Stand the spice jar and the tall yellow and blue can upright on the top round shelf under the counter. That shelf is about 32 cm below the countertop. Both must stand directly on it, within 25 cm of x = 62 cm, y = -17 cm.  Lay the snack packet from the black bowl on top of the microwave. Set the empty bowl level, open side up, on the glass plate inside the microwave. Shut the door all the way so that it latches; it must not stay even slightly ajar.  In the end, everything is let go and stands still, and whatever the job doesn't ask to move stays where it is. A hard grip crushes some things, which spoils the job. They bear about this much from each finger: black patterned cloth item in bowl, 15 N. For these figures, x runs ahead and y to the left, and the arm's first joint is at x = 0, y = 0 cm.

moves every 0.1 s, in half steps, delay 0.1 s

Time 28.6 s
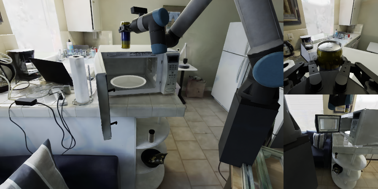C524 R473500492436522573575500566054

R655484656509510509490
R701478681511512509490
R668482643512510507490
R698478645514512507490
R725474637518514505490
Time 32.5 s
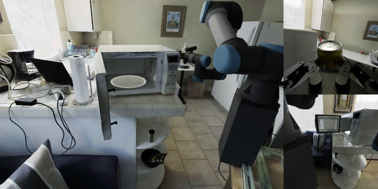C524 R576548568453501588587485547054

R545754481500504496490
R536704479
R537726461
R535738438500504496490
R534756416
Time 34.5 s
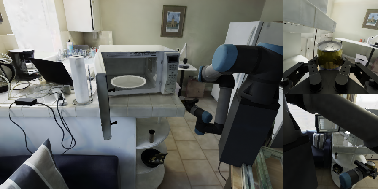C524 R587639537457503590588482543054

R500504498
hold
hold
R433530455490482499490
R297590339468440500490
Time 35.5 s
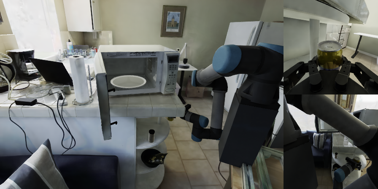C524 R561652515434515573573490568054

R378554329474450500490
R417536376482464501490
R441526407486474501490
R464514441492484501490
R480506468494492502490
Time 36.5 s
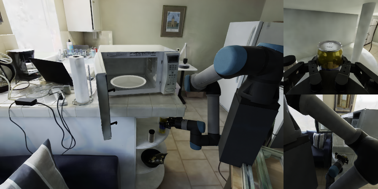C524 R542660490417522552553500585054

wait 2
R502500504
R502500504
R502500504
R502500504
R502500504
R502500504
hold
R500502502
R500504502
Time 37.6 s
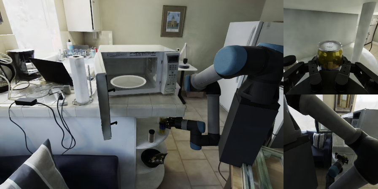C524 R542660490417522552553501585054

R500506500
R500508500
R500506498
R500506496500500500531
R500504496500500500531
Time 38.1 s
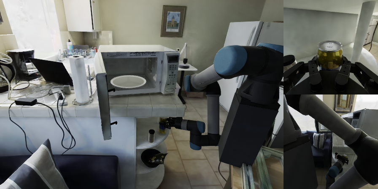C524 R542661490417522552553500585054

R500502494500500500531
R500502494500500500531
R500500496500500500526
R500500498500500500511
hold
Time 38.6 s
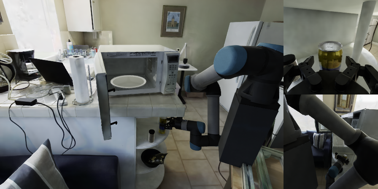C524 R542661490417522552553500585085

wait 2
R498500500500498500500
R496500500502492504500
R494500502503484508500
R494500502505474514500
R496500500509464521500
R504498496510456525500
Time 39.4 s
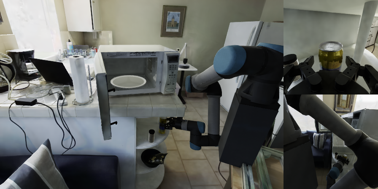C524 R542661490414519547548501588085

R515496491514450527500
R529496486514446527500
R542496479516444527500
R554496476516446525500
R558494474515450521500
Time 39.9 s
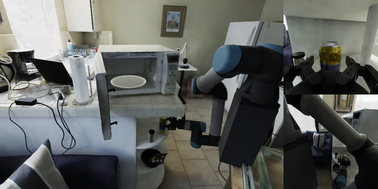C524 R544660488403504524524499597085

R558496476513458517500
R548498479509468513500
R533500486505480508500
R519500491504488504500
R510500497502494502500
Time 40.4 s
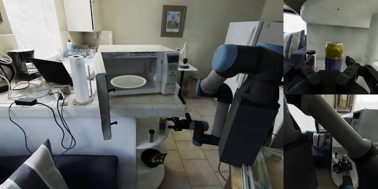C524 R551660485400494504504494600085

R504500498
hold
R502502504498500500500
R507502517494504502500
R513504537486508503500
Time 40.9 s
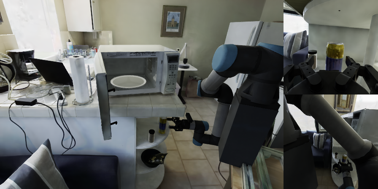C524 R552660485400494502502494600085

R522510560478514504500
R532516583468520506500
R543528601459524507500
R552540616451528508500
R561556627443530508500
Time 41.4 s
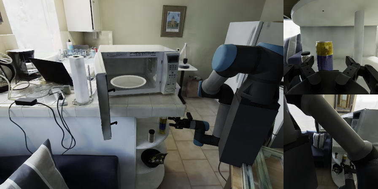C524 R556661494401492510510507599085

R569574631439532508500
R575592628433532505500
R578606620431532505500
R578618608431530505500
R576626592431526505500
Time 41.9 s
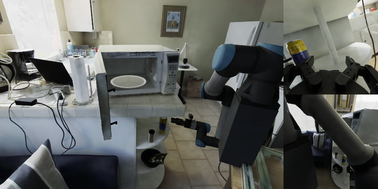C524 R566672513404494528524538589085

R571628575434524503500
R564626557438520503500
R557618542444516502500
R546606527452512503500
R537586515460510501500
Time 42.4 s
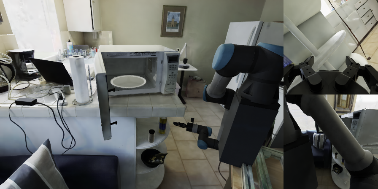C524 R576690524409504540533566568085

R525562508472506502500
R516540505482504501500
R510524503490502499500
R504514502494502500500
R502508500
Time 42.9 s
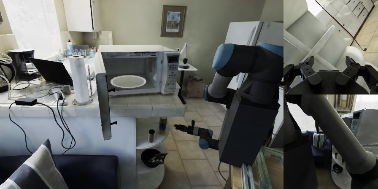C524 R580699526410508543534575557085

R500504500
hold
hold
R496508502498498498500
R484524501490494493500
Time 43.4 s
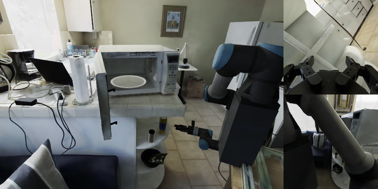C524 R580700526410509543534576556085

R466550500481486487500
R442576494470476478500
R421600480460466469500
R405616457453454460500
R395624428447442454500
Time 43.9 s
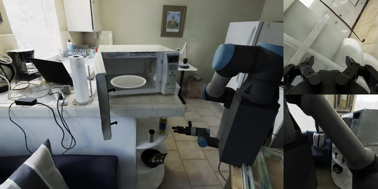C524 R575709525408521534537579549085

R395618398445432452500
R403604373447426452500
R416582358451422454500
R434558355457426459500
R451536368462434467500
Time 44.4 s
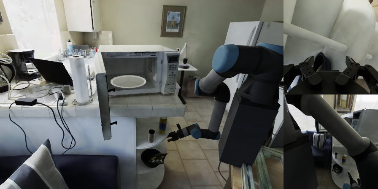C524 R560727510413548494542581540085

R467518395472448476500
R481506430481466485500
R489500459490478493500
R493496479494488498500
R497494492498494500500
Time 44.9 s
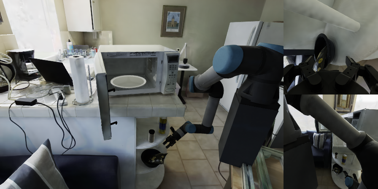C524 R555731496424556466542582539085

R496494498
R498494502
R498494502
R498496500
hold
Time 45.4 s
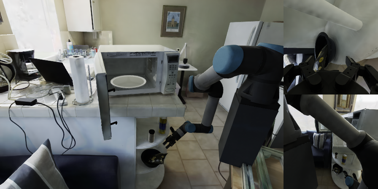C524 R555731495425555465542582539085

hold
hold
hold
R498502500500500500460
R496502500500500500460
R496502500500500500460
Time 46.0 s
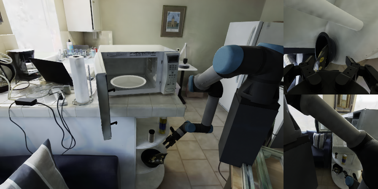C524 R555730495425555464542582539085

hold
R498502498500500500465
R500502498500500500481
R500502498500500500491
R500502498500500500491
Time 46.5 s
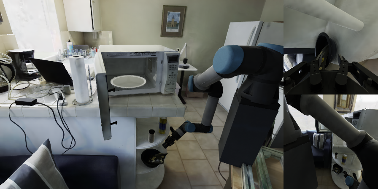C524 R554730495425555464541582539041

hold
hold
hold
R482518495
R441548484502500502500
R400574465504500502500
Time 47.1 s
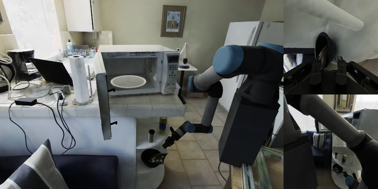C524 R554731495425555464541582539036

R391578458504500504500
R413560462
R442538472
R467518484
R484508493
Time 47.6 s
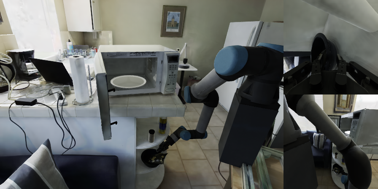C524 R541741490424555465540582541036

R492504497
hold
hold
hold
hold
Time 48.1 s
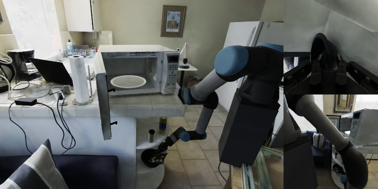C524 R539742489424554465540582541036

hold
R502498500500500500464
R502498500500500500464
R502498500500500500464
hold
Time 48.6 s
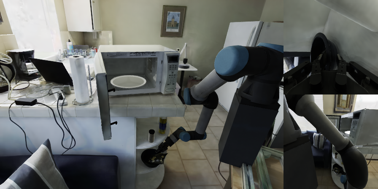C524 R539742489424554465540582541029

R502498504502500500478
R502498504502500500488
R500498506502500500488
R500500504500500500488
hold
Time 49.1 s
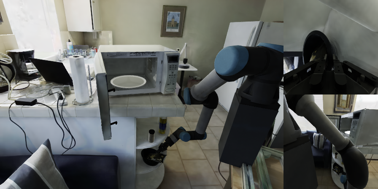C524 R540742489424554465540582541012

hold
hold
hold
R500490498
R500478498
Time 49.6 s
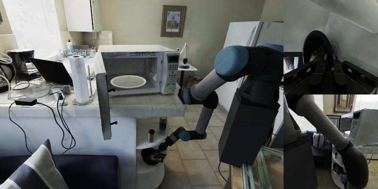C524 R539741490424554465540582541012

R500478496
R500480498
R500488500
R500492500
R500496500
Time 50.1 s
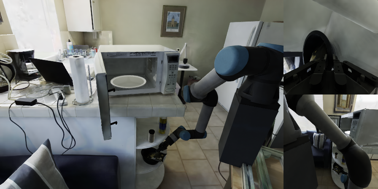C524 R540739489424554465540582541012

hold
hold
hold
hold
hold
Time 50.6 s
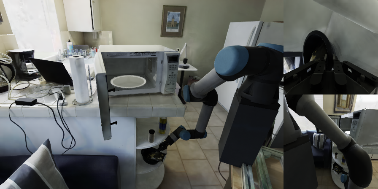C524 R540739489424554465540582541012

R506500502500502498490
R523496510500504494490
R549490518501508488490
R580480526499512482490
R612470532498518474490
R642456534496522468490
R668440530495528462490
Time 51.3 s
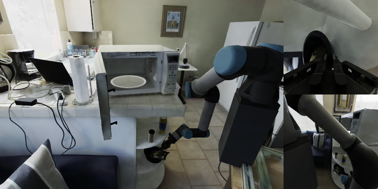C524 R548737492426560469547579539012

R687422522493530457490
R698404508491534455490
R703390493489536455490
R698378478489536455490
R687372465487536457490
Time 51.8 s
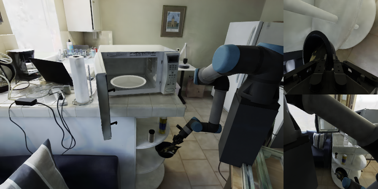C524 R576725495437574477569567527012

R670372456487532459490
R648378453488530465490
R620394455490524471490
R587420464491518479490
R554448476495512486490
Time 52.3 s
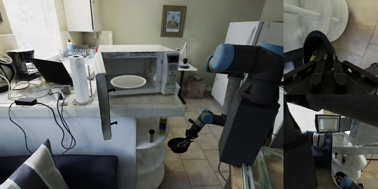C524 R600707489449584482584553511012

R529470486497508492490
R515484493498504496490
R506494496
R504498498
hold
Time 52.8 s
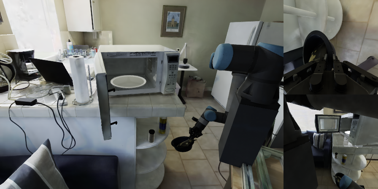C524 R605702487452586482587549506012

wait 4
R501490508500502498490
R512460535500508496490
R525416574503518492490
R538360615505528488490
R547304648507538486490
R537332621505532488490
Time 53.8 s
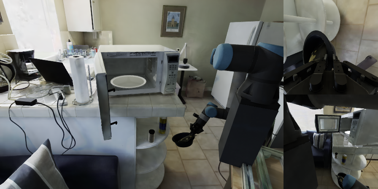C524 R609693495454588486589547501012

R539298629507540488490
R535266629509546489490
R525308600507536490490
R521278600509542491490
R516262589511544493490
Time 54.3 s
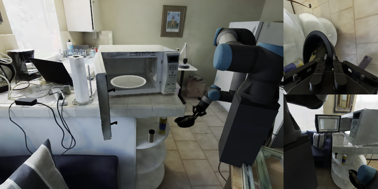C524 R615662514458591499590541483012

R509308567508536495490
R504298556510538497490
R499306544510538497490
R496318534510534499490
R492352524508528499490
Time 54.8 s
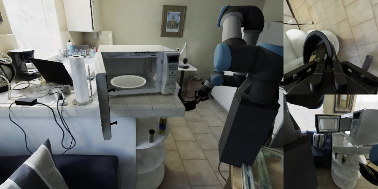C524 R618631525462592511586539467012

R493400514506520500490
R493440508504512500490
R494468504
R494484502
R494492502
